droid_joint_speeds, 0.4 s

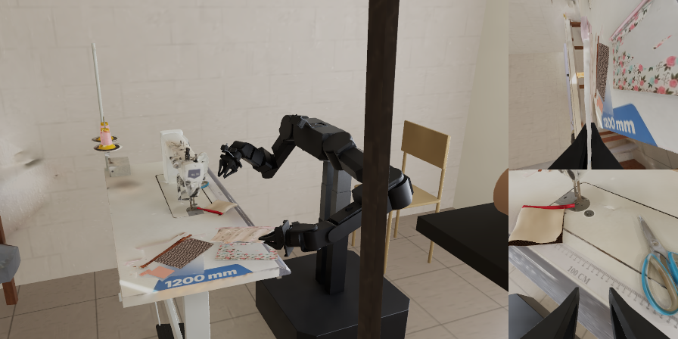R joints -7 41 3 -132 -52 -1 69, 480 -214 71, 69 45 -58, 55 -84 0, 30. L joints 59 -85 -83 84 -10 15 40, 557 452 94, 72 -66 -22, -15 16 -97, 2. Torso joints 160. Base. Camera 1056 1640 805, -35 -87 -34, -93 37 0

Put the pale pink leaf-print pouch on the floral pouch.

[0.00, 0.00, 0.00, 0.00, 0.00, 0.00, 0.00, 0.70, -0.07, -0.03, -0.07, 0.05, -0.24, -0.14, -0.02, 0.82, 0.000, 0.000, 0.000, 0.000]
